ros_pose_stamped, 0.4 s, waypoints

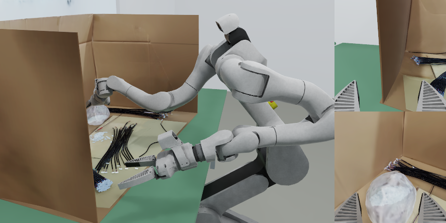R 653 -583 125, 34 -77 -55, -91 -40 1, 118. L 352 258 176, 94 -1 -34, -1 -100 1, 119. Base. Camera 187 1138 718, 3 -94 -34, -100 -3 0
right_pose: {position: {x: 0.6525, y: -0.5830, z: 0.1246}, orientation: {x: 0.738, y: -0.479, z: 0.398, w: 0.262}}
right_gripper: {position: 0.1179}
left_pose: {position: {x: 0.3522, y: 0.2579, z: 0.1760}, orientation: {x: 0.818, y: -0.001, z: 0.576, w: 0.005}}
left_gripper: {position: 0.1188}
base: {forward: 0.0000, left: 0.0000, turn_left: 0.000}

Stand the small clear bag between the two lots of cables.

right_pose: {position: {x: 0.6739, y: -0.6366, z: 0.0914}, orientation: {x: 0.736, y: -0.480, z: 0.398, w: 0.263}}
right_gripper: {position: 0.1200}
left_pose: {position: {x: 0.3521, y: 0.2579, z: 0.1761}, orientation: {x: 0.818, y: -0.001, z: 0.576, w: 0.005}}
base: {forward: 0.0000, left: -0.0001, turn_left: -0.001}
